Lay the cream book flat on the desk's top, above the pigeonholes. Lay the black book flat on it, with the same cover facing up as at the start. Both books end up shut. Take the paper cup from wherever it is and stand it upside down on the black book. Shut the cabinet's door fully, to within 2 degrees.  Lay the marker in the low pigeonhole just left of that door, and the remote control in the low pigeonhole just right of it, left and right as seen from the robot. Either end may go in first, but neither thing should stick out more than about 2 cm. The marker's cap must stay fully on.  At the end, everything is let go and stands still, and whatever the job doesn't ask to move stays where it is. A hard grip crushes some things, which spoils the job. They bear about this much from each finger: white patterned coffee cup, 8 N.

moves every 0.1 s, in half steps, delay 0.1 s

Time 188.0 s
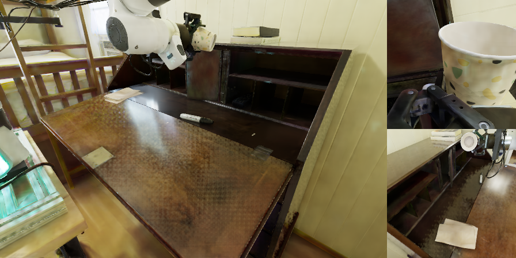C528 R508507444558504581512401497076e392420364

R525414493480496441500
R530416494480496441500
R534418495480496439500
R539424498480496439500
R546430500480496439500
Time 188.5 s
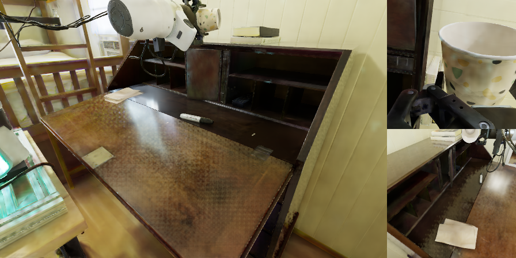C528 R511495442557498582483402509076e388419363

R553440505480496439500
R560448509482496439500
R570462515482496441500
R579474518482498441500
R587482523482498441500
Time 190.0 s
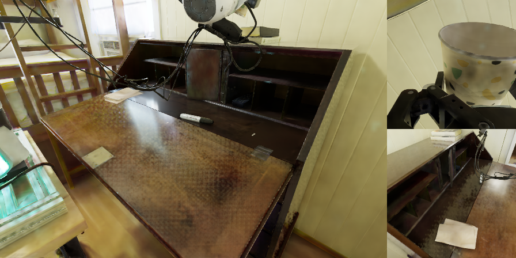C528 R544475447542482589411472537076e413431366

R577526571485496452500
R565530568489496459500e576576544
R552526555492496469500
R541528545493498475500
R531526537496498476500
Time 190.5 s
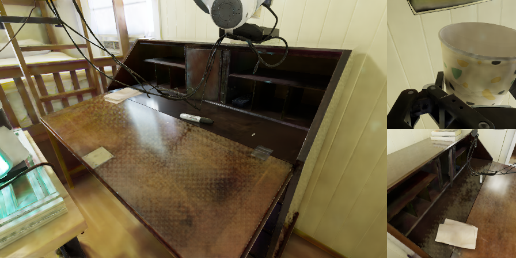C528 R553477455539481590408490537076e422439369

R527526532496498478500
R525526531497498480500
R522522527497498482500
R517524525498496484500
R512526524498496486500
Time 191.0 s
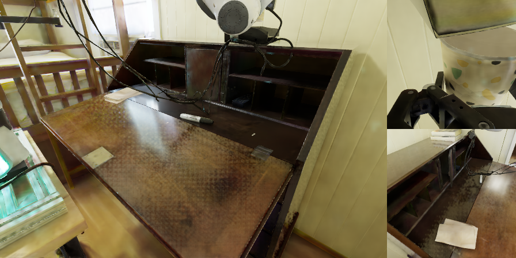C528 R556480458538481591407495538076e426443371

R510530522499496488500
R508526521499496488500
R507520519499496488500
R505514519498496486500
R505512519500496485500
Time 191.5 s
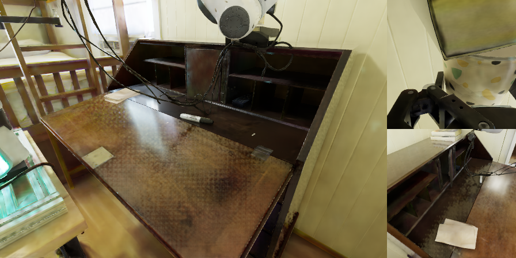C528 R557482458538481591407495538076e427444372

R503512520500496485500
R503512520499496488500
R504512515499498490500
R505508511500498494500
R505502505
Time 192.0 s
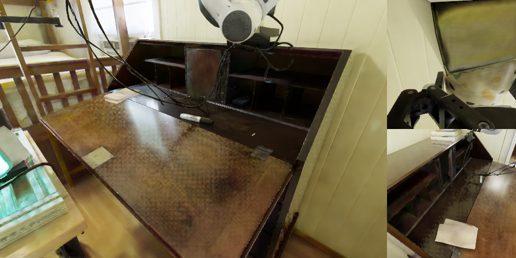C528 R557484460535480592407500536076e429446373

R504498499
R503494495
R501494496
R499496498
hold
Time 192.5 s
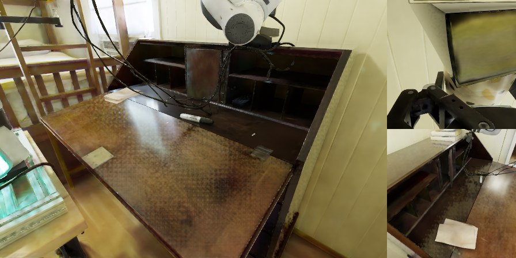C528 R558484461535480592407502536076e430448373

hold
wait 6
R496500499
R496500499
hold
R498498499
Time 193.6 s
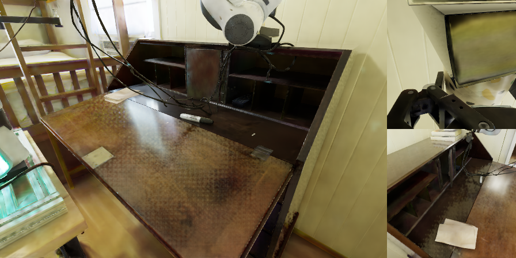C528 R558484461535479591407501536076e430447373

R498496499
R498496499
R498496499500502500508
R499498498500502500508
R499500498500500500507
hold
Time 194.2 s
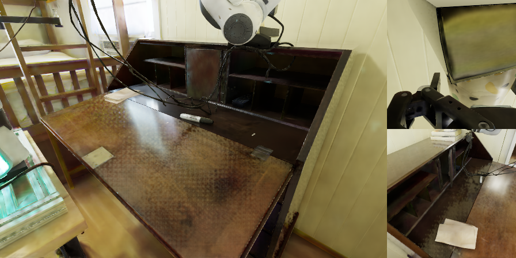C528 R557483460535479591407500536084e429447373

hold
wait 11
R492500477
R481500453
R472498431
R460494418
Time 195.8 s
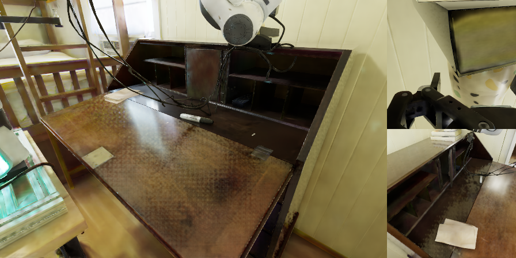C528 R558484457536479591407500537084e429446372

R452492413
R447490415
R433500425494498500500
R422512432490496501500
R412530463482492501500
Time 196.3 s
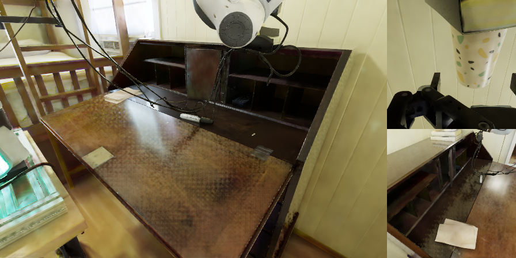C528 R552485440536481591407500537084e424439366

R407544493476490502500
R405552515474490503500
R428538517480494503500
R433542522478494504500
R433548522474494503500
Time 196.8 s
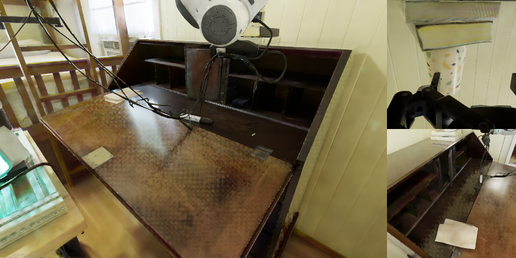C528 R539493441531491595405501531084e418434365

R428558525470494504500
R442542517476496502500
R441542518476496502460
R437546519474494503460
R429556521470494504460
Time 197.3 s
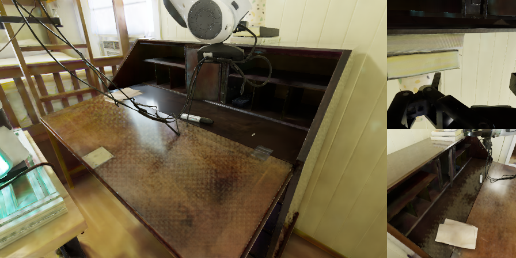C528 R529502445527505596404502527078e414431366

R444542515476496502460
R442542517476496502460
R439546518474494503460
R431554520472492503460
R444540517478494504462
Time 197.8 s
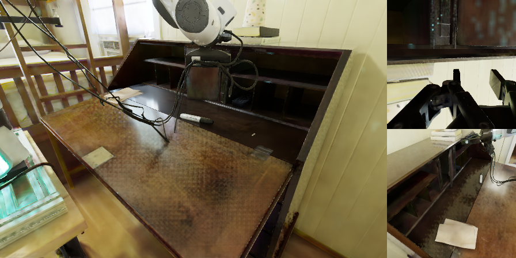C528 R518512449522520595402503522035e409428368

R444540517476496504470
R441544518474496505478
R433552520472494505487
R446536516479496506500
R448540516477496506500
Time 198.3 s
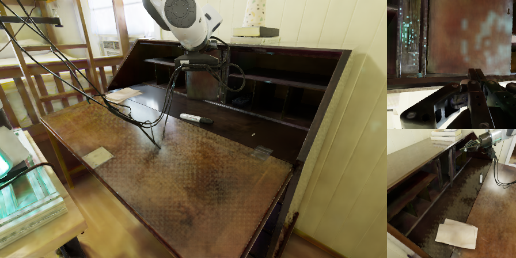C528 R507523454517534593401504516000e406427370

R448548516473498509500
R442558517468498511500
R455542516475500509500
R465548515471504508500
R474560513467508509500
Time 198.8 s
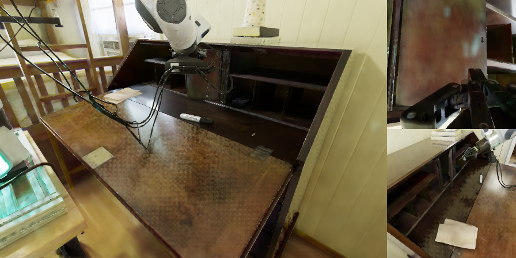C528 R497534458512550586401502513000e404426373

R482556511469508508500
R495566520466512511500
R511578526462516512500
R519566524469514508500
R530546552481512505500
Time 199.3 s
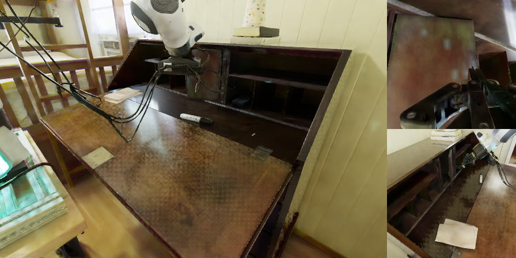C528 R494546461513568572402500517000e404428377

R539528570490512503500
R539516560494510502500
R540512564496508501500
R539510560496506501500
R539508560498506501500
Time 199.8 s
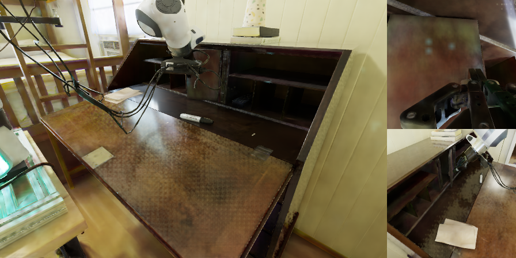C528 R496548471514570570402500520000e407432383

R536508550498506501500
R535508545498506501500
R534508536498506501500
R531506533
R531506531
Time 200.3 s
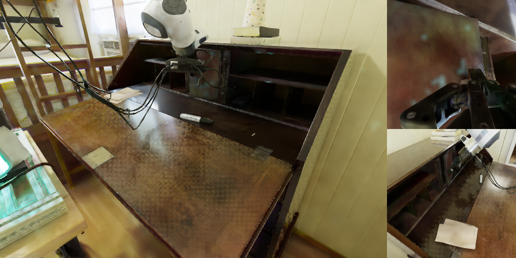C528 R499548477514570570402500520000e410435386

R527506524
R527506524
R527506524
R527506526
R525506522
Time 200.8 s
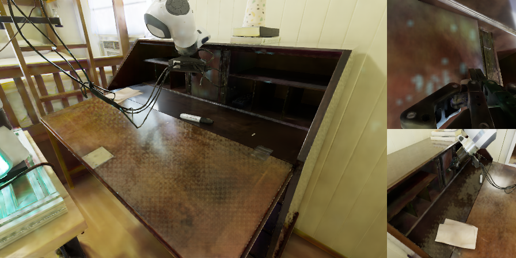C528 R501548480514570570402499521000e411436388

R521506517
R520506513
R517506510
R517506510
R517506510
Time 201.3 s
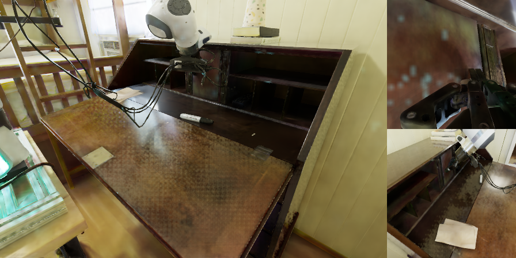C528 R502549481515570570402499521000e412437389

R515506509
R510504506
R507502504
R507498504
R507496504
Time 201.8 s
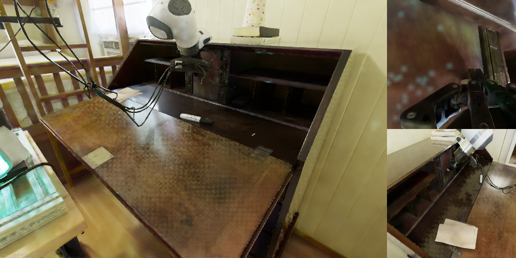C528 R503550482515571568403500523000e412438390

R507496504
R487498483500502500540
R468498459498506501540
R448498437498508501540
R445494442501506502536
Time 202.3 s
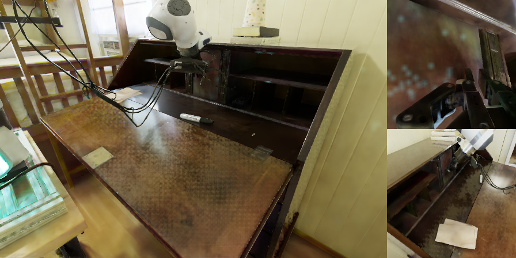C528 R503551480517572567403500524014e412438390

R446488438497516505528
R456484433492530508520
R461482430488540511512
R459484430489546513500
R458486428488548516500
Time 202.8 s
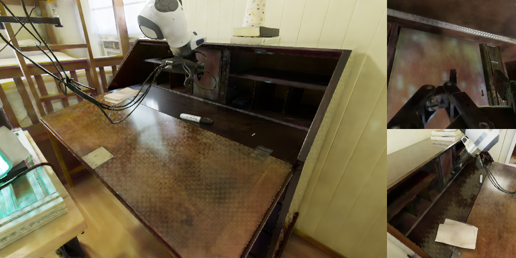C528 R501551470527576559410497544047e407434388

R462490425486548518500
R465492422486548518500
R465494420486550518500
R464496418486550518500
R462498417486552518500
